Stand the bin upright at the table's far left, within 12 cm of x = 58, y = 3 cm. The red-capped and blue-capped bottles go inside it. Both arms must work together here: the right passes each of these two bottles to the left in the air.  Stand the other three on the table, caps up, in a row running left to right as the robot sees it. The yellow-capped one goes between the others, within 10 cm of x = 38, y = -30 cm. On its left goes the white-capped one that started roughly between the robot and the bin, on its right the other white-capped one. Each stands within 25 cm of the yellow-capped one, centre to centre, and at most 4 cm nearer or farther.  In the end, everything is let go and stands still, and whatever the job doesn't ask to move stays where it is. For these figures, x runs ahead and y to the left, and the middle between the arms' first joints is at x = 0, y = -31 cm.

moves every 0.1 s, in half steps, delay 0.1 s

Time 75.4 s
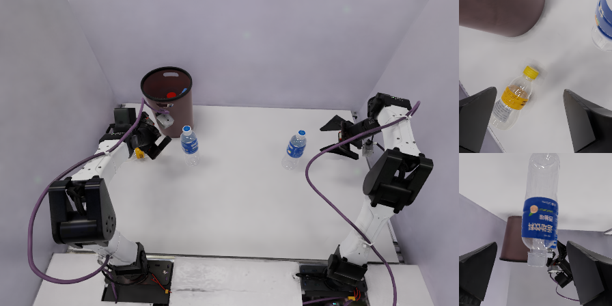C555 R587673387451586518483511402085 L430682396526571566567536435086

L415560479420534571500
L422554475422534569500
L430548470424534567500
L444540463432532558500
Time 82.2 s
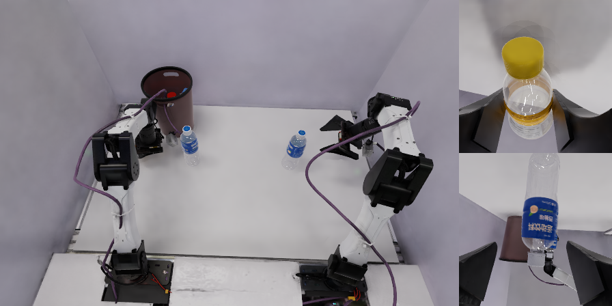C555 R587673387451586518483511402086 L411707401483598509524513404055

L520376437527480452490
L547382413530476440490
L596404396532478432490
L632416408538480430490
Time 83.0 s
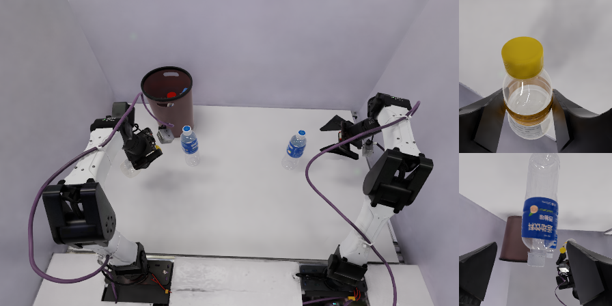C555 R587673387451586518483511402086 L431681372523591535551520416055

L696460492542484433490
L697462506542484433490
L696462532544482431490
L692460550544480431490
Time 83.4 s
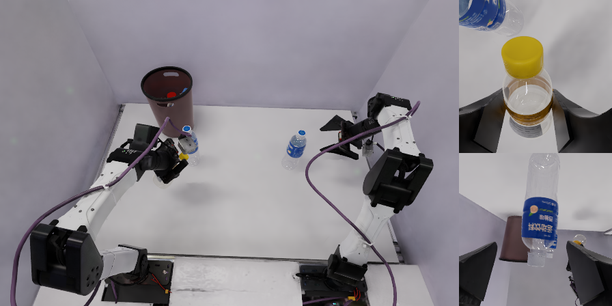C555 R587673387451586518483511402086 L459681363544576549559517421055

L675460577544478433490
L666456596546476435490
L653460613546476437490
L647460615546476437490
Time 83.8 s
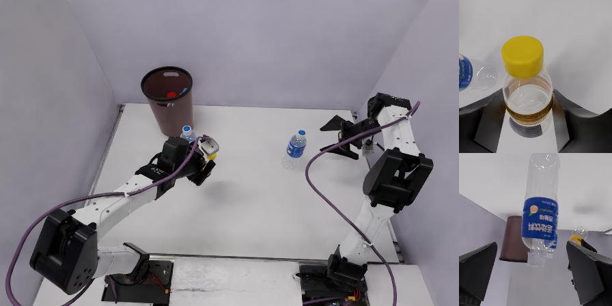C555 R587673387451586518483511402086 L484683368557556560567511426055

L640458617548478437490
L636456618552480437490
L623454613552482439490
L615444609552482441490
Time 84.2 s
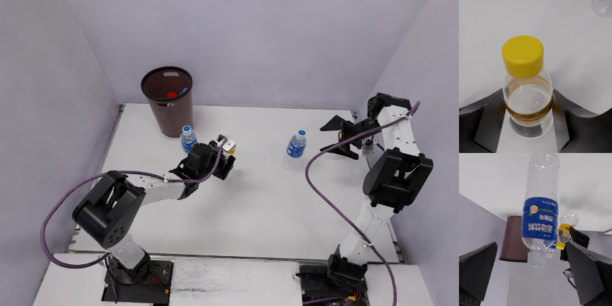C555 R587673387451586518483511402086 L503693380560539570574506433055

L590436593551486445490
L567448570543490453490
L541466542534494466490
L528478526524496474490
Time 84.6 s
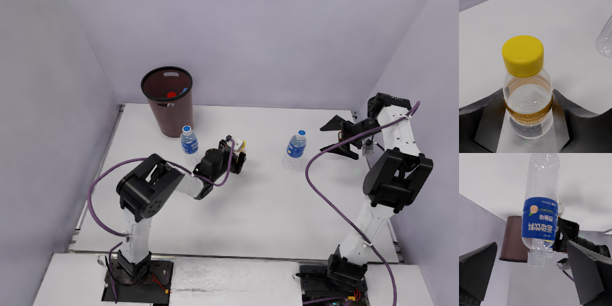C555 R587673387451586518483511402086 L514696391560518578579502438055

L521486517519498483490
L519496511515498487490
L519498509511500489490
L516504507509500491490
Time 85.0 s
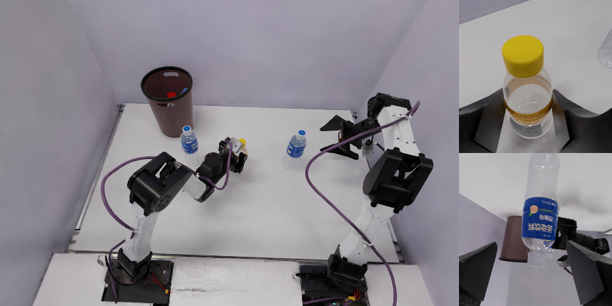C555 R587673387451586518483511402086 L515696393560509579580501440055

L516502505506500494490
L516502503504500496490
L514502503
L514502503
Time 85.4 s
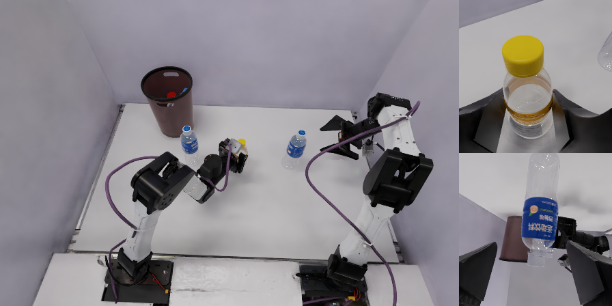C555 R587673387451586518483511402086 L515697394560506580580501440055

L514502503
L514502503
L514502503
L510502499
L506502498
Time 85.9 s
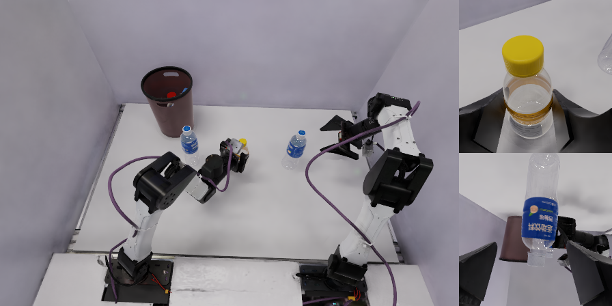C555 R587673387451586518483511402086 L516697394560505580580501440055

L504502498
hold
hold
L502502498500502500533
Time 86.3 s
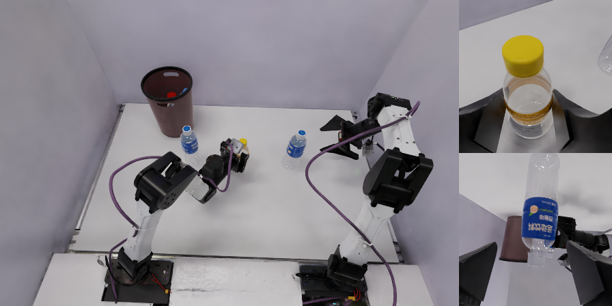C555 R587673387451586518483511402086 L516697395559505580580501441055

L502502498500502500533
L502500500500502500528
L500490502
L500484502
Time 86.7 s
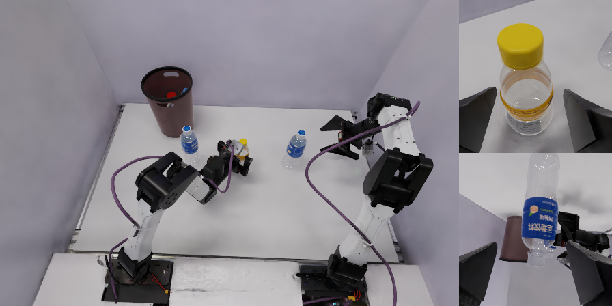C555 R587673387451586518483511402086 L517699394560507580580500440086

L500482502
L498484504
L487478491
L479472477
